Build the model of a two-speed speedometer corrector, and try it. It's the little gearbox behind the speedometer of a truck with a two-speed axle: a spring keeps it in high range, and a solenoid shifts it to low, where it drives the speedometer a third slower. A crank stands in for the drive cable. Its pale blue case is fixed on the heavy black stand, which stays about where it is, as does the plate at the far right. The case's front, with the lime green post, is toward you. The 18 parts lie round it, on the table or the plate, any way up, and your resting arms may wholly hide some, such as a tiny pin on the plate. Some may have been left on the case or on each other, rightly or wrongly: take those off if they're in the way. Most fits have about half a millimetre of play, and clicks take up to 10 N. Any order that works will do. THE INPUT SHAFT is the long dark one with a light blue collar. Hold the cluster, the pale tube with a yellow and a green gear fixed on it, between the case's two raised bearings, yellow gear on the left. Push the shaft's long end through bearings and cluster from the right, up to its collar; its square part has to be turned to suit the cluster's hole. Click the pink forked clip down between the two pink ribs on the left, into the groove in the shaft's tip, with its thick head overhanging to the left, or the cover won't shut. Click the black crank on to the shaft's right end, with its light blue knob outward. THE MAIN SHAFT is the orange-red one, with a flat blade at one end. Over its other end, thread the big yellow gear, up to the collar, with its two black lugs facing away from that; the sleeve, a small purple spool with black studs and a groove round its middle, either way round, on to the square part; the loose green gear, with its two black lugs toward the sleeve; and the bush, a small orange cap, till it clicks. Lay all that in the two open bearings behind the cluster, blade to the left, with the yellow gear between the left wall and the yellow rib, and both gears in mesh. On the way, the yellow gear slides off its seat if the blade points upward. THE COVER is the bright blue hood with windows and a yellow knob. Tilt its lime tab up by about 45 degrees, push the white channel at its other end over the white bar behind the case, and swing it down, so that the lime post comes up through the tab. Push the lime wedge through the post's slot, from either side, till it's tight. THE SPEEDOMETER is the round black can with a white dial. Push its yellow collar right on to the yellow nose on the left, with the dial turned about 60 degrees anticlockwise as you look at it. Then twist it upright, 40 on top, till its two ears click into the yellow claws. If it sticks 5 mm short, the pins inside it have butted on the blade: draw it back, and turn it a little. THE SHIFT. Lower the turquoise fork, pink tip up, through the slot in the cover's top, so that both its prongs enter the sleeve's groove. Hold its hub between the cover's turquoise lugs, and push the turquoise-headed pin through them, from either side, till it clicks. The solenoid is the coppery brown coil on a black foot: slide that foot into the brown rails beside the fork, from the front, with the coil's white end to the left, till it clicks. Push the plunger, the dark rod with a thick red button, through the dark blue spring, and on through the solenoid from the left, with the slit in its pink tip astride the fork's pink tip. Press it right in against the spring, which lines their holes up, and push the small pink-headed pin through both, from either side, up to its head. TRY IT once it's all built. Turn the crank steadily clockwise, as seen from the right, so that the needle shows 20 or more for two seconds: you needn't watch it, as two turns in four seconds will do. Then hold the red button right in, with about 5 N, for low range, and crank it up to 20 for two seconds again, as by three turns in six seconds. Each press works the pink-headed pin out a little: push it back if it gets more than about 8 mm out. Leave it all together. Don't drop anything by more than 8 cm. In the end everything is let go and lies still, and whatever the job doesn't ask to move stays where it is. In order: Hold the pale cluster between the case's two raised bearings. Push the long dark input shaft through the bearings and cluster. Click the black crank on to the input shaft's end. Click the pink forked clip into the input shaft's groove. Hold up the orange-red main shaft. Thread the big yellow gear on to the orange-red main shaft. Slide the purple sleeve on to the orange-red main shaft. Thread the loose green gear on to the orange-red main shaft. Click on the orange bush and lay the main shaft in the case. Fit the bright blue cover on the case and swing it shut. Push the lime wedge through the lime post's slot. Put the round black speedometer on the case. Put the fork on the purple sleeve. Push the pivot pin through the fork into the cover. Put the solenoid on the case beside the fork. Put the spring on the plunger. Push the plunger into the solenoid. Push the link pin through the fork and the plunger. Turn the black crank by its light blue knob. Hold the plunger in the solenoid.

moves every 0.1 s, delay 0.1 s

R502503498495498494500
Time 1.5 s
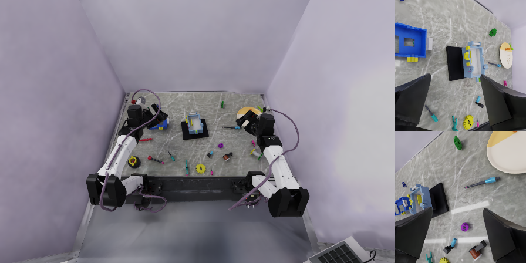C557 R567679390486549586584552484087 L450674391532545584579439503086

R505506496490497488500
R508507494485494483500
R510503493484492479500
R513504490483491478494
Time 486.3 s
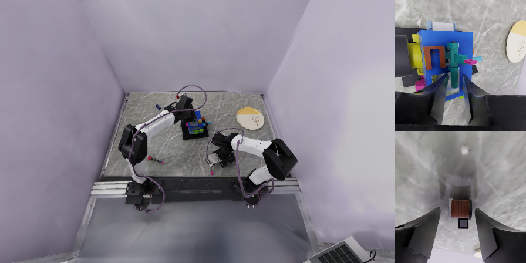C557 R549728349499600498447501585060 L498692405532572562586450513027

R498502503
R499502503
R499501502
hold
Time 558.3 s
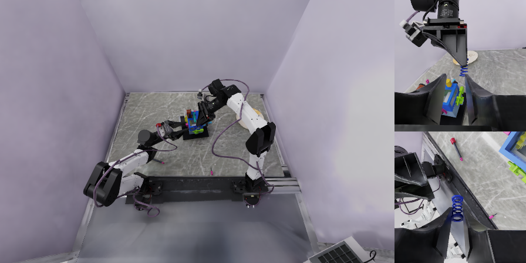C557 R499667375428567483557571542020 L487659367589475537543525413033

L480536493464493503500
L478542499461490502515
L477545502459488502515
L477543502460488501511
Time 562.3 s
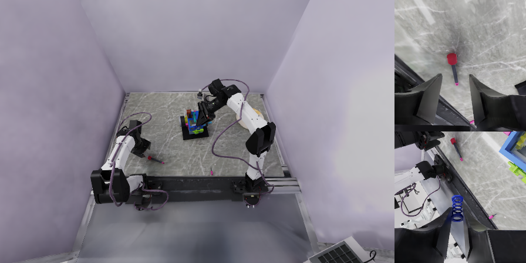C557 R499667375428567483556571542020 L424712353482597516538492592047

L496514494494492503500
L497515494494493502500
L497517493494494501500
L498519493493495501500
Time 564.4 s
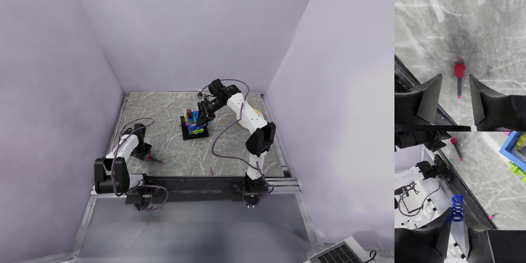C557 R499667375428567483556571542020 L424722350479598506531501595047

L503509506503501500500
L502511504
L502511502
L502509503
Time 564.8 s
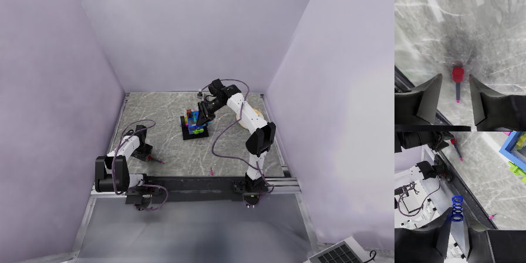C557 R499667375428567483556571542020 L424725350479597507531500595047

L502508504
L503509503
L502507503
L502505502
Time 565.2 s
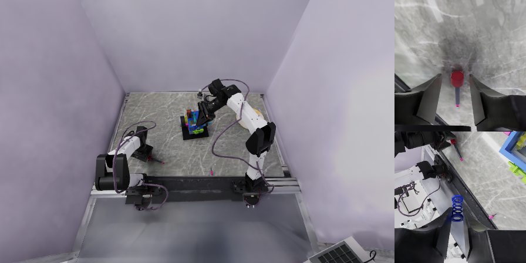C557 R499667375428567483556571542020 L425728350479597508531499595047

L502502503
L502501502
hold
hold
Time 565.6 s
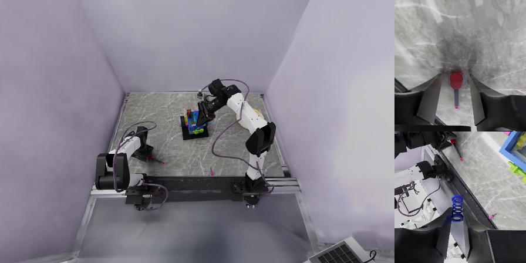C557 R499667375428567483556571542020 L425728351479597509531498595047

hold
hold
L500500500500500500460
L500500500500500500460
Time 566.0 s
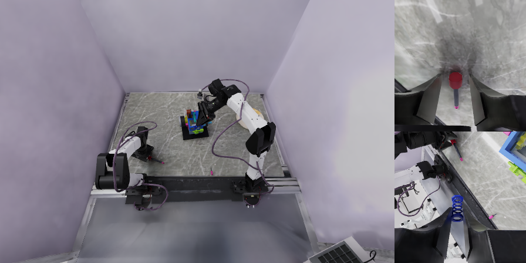C557 R499667375428567483556571542020 L425728351479597509532499595029

L500500500500500500463
L500500500500500500479
L500500500500500500479
L500500500500500500479
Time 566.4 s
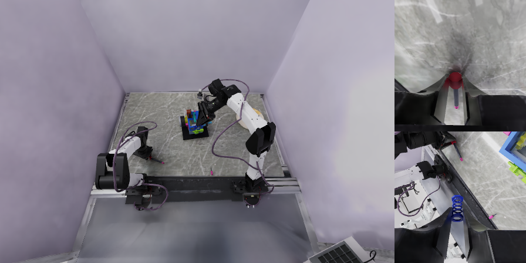C557 R499667375428567483556571542020 L425728351479597509532499595021

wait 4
R500499496506497496490 L500486500
R500498491512494493490 L500472499
R501496486517493491490 L507459501503500495490
R503495481518493490490 L514448506507500489490
R507494482516495491490 L518451506508500486490
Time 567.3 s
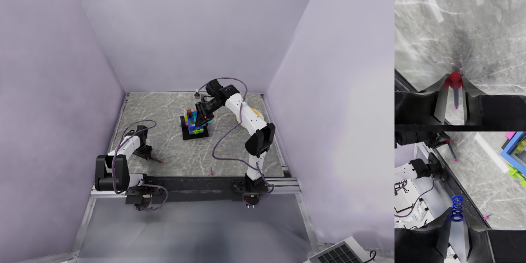C557 R497667372433573487556562554020 L426722352480597511532496595021

R510492481516496491490 L527455503507500482490
R510496480516496491490 L534459501506501480490
R510500480514497490490 L537460502506501479490
R509500479515497490490 L542459505507501478490
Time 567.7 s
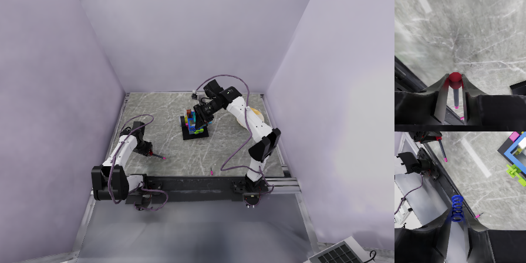C557 R498663365437577496555549567020 L432712353493598516531486594021

R508498481516497492490 L546459507507501477490
R508498481517498492490 L548461507507501477490
R507497481518498494490 L550461507507501476490
R505496483519499495490 L551461507507501475490
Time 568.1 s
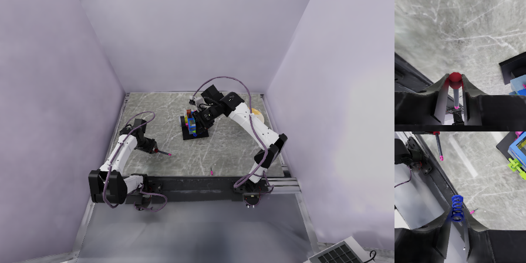C557 R499661357442581504554535577020 L443705354509597521529477593021

R504496485519499496490 L550460508507502475490
R502496486520500496490 L551460510507502474490
R500496485521500497490 L553459512507503473490
R500497489519501497490 L547461513508503475490
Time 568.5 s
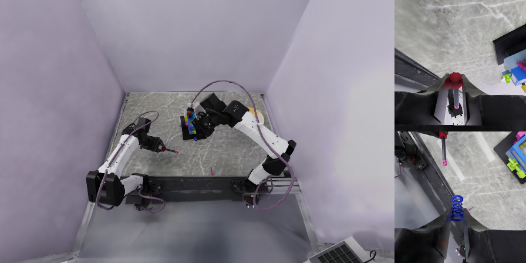C557 R500659348443581515549519585020 L455699355527594522526471592021

R499497490521502499490 L545461514508503475490
R497497493522503500490 L541463514507503476490
R498500497519504500490 L534466513506504479490
R493500499521504502490 L532467511506505479490
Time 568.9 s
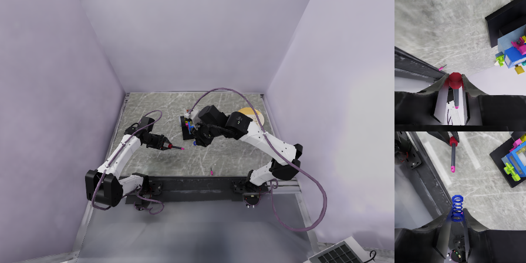C557 R499658340442577526544502590020 L465694357543587524521464591021

R490501504521505503490 L529469510505505480490
R491503506519506503490 L525470509506505482490
R490502508516505504490 L522472508505505484490
R490501514513506504490 L519474507504505485490
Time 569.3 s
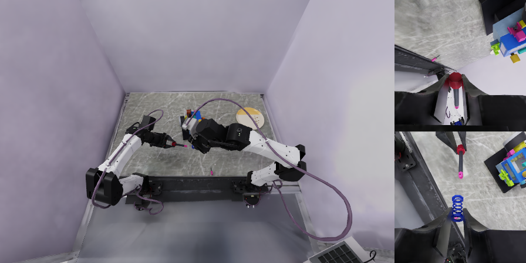C557 R496660338441572536543490590020 L469691359551582525519461590021

R491502515511506504490 L518476506504505485490
R492502513509505503490 L516476505504505486490
R493503512506504503490 L513478505505504488490
R493504511505504502490 L510480504504503491490
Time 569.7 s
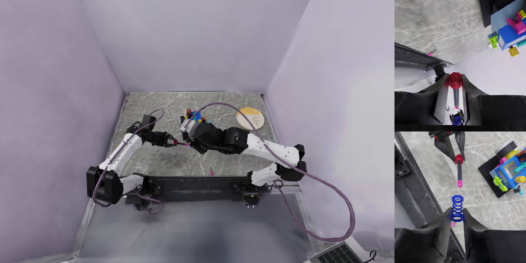C557 R494661340440568542545485588020 L472690359557578524518459589022

R494505512504504502490 L508482504504502492490
R496505510503504501490 L507483503503502493490
R497506510502503500490 L507483503503502493490
R498505508502503500490 L507484502503502493490
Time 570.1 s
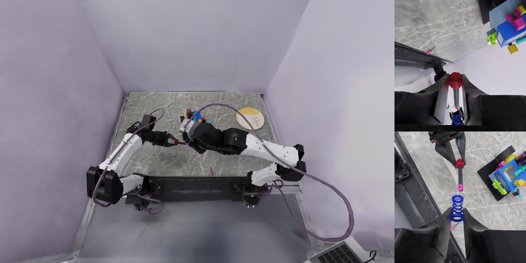C557 R493660341439567543545485588020 L473689359559577524518458589022

R498505507502503500490 L505486503503502495490
R498506507502503500490 L504489503503501496490
R499506507502503499490 L502492503502501498490
R499506506502503499490 L500497502
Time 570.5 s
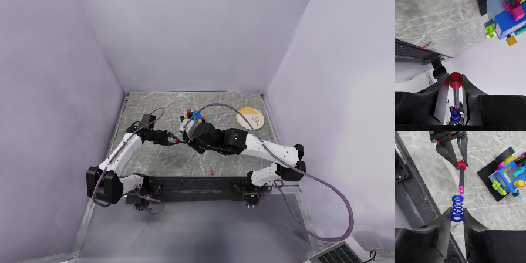C557 R493661341439566543546485588020 L475685360563573525517455588022

R500503505
R499503504
R500503502 L499502499
R500503501 L499503499
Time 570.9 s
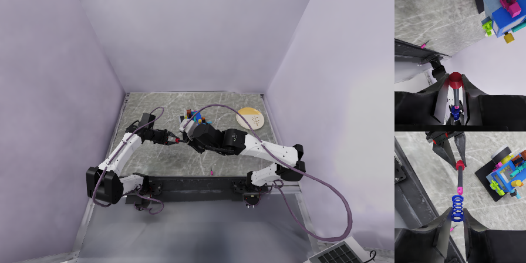C557 R493661343440565546547483586020 L474685360564573525517455588022

R500502500 L499502499
L499502499
L499502499
L499502499
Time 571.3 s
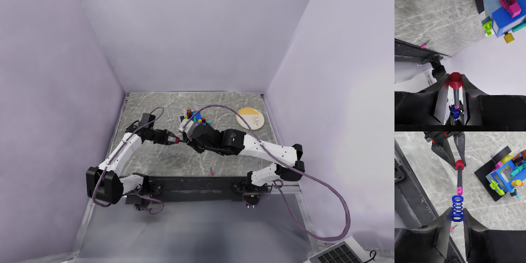C557 R492662343440566546547483586020 L474685360564573525517455588022

L499502499
L499502499
L499502499
L499502499
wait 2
R500499502
R500499504499499500490
R498500505
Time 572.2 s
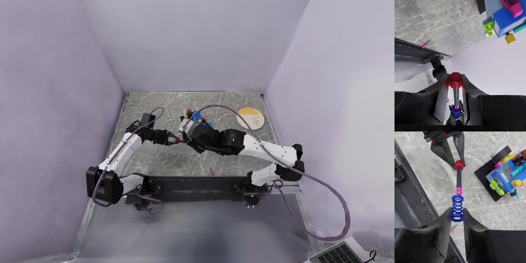C557 R493662343441566546548483586020 L474685360564573525517455588022

R495502505
R494501501
R494499499
R495497498500498502490
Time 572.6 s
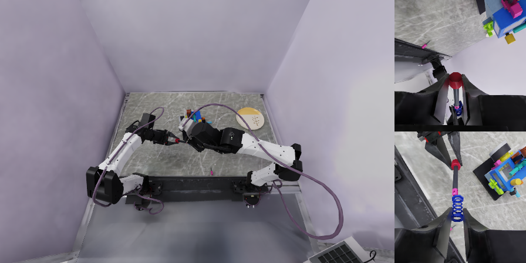C557 R493664345442567546548483586020 L474685360563573525517455588022

R496496499500498502490
R496495499500498502490
R496496499
R497496499
R498496500
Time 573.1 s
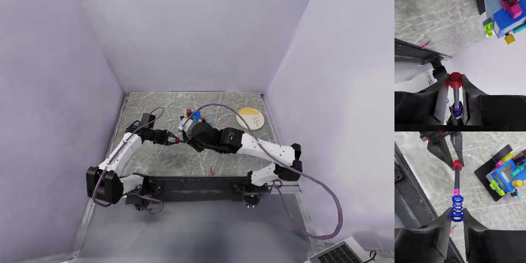C557 R492663344441567545547484587020 L474685360563573525517455588022

R498497500
R499497500
hold
hold
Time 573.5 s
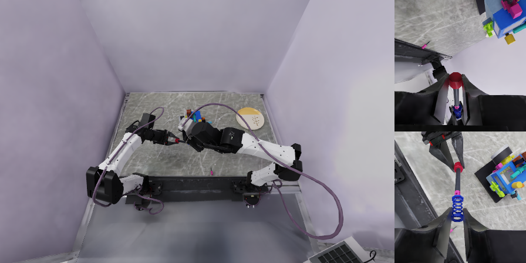C557 R491662344440566545547484587020 L474685360563573525517455588022

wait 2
R500503499
R499504499
R499504499
R500504499
R500504499
R500504499
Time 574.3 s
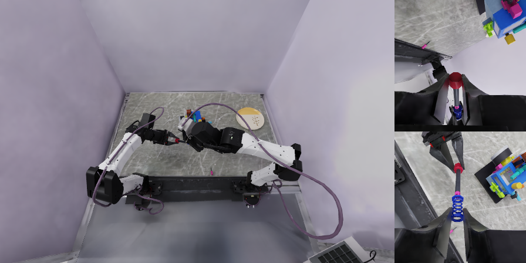C557 R491662344440566545547484587020 L474685360563573525517455588022

R501504499
R501505499
R501504500
R501504500
R502503501
R502503500
R501502501
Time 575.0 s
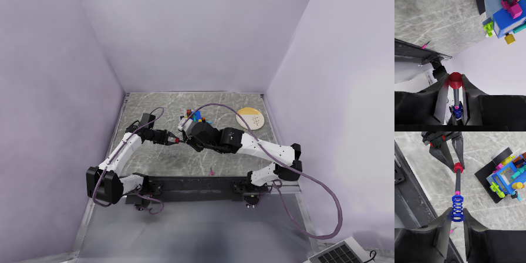C557 R491663344440567545547484587020 L474685360563573525517455588022

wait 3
R500500500500500501490
R499500501500501502490
R499501501
R499501501
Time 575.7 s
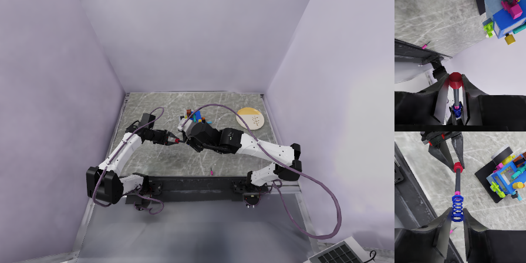C557 R491664345440566545547484587020 L474685360563574525517455588022

R499501502
R499501502
R497503503
R496504504
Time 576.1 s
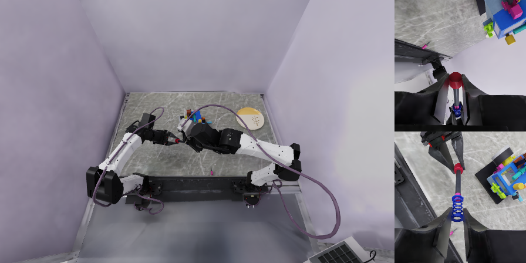C557 R490664345440566545548484586020 L474685360563574525517456588022

R495505504
R494506505
R493507505
R494506505
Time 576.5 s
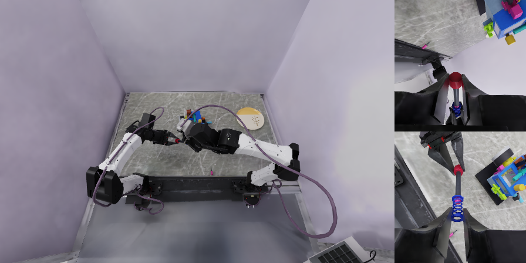C557 R489666346440566546548484586020 L474685360563574525517456588022

R494506505
R494506505
R494506505
R493506505
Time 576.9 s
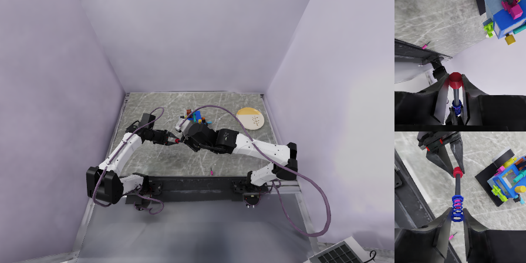C557 R488667347440565546549484586020 L474685360563574525518456588022

R493507505
R494506505
R494506505
R493507505
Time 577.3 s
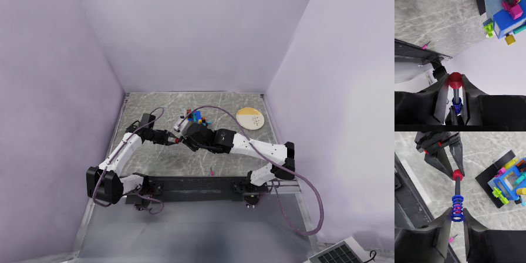C557 R486668348440565546549484586020 L474685360563574525518456588022

R494506505
R493507505
R493507505
R494506504
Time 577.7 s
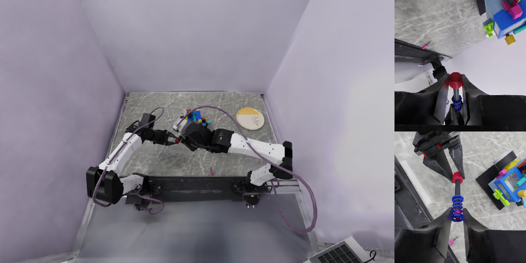C557 R484670349440565546549485586020 L474685360563574525517456588022

R494507505
R492508506
R492509506
R491511507
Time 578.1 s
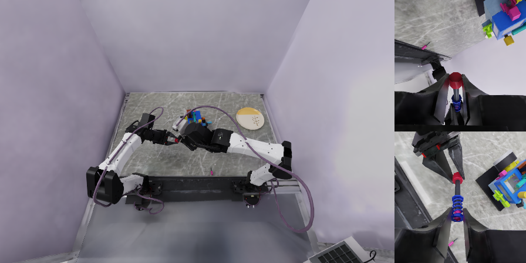C557 R484670350440565546549485586020 L473686361562574526517455588022

R489512507 L502499499
R489511507 L503498499
R487512508 L503497498
R500500500500500500490 L504496498
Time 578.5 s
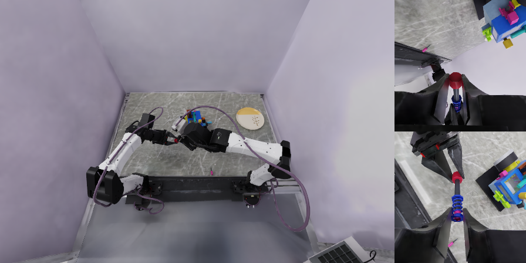C557 R483672350441566546549484586020 L473687361560575527517456588022

R500500500 L505495497500502497490
L506494496500502497490
L506494496500502497490
R501498498500499500490 L506494497500502497490
R502497496501497500490 L506495497500502497490
R500498498 L505495497500502497490
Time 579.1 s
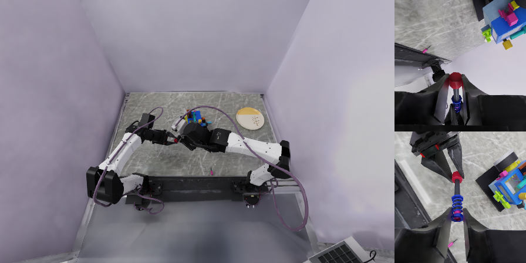C557 R483672350441566546549484586020 L473686361561575526517456588022

R498500500 L504495497500502497490
L499498501
R497502502 L498498501
R495504504 L498499501
R495504504 L498499501
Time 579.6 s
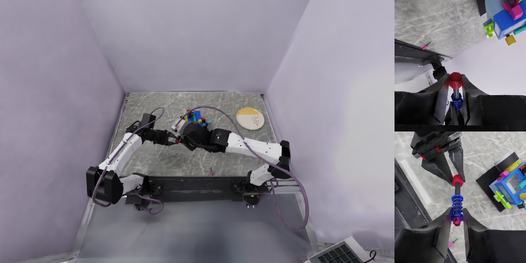C557 R483672350440566546549484586020 L474686360563574525518455588022

R494506505 L498499501
R492507506
R493508505
R492510506
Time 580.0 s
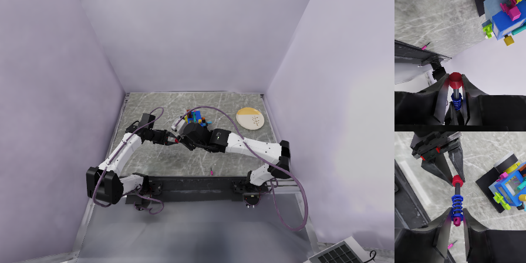C557 R482672351440565546549484586020 L474686361562574526517455588022

R491510506
R492509506
R494508504
R496506503
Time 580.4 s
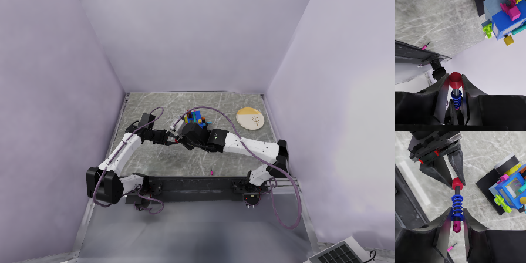C557 R481673352440565546549484586020 L474685360563574526517455588022

R497505502
R497505502
R497505502
R497505502
R497504502
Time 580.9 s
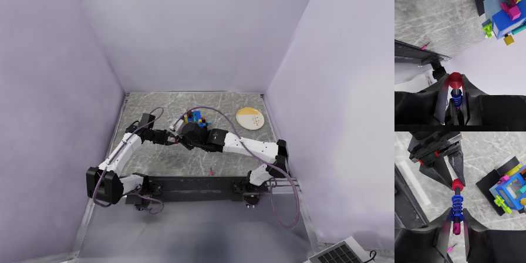C557 R480674352439565546548484586020 L474685360563574526517455588022

R498503501
R499503501
hold
hold
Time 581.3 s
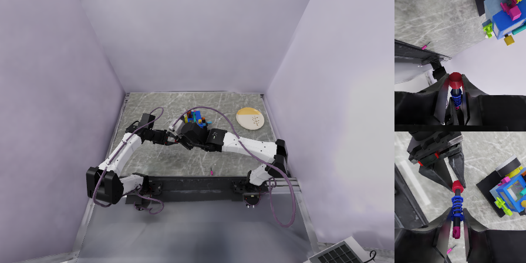C557 R480674352439565545547484587020 L474686360563574525517455588022

hold
R500495500500501502490
R499490500501500504490
R499490500501500503516
R499490500501500503516
R499490500501500503515
R500491498 L498503503501498503490
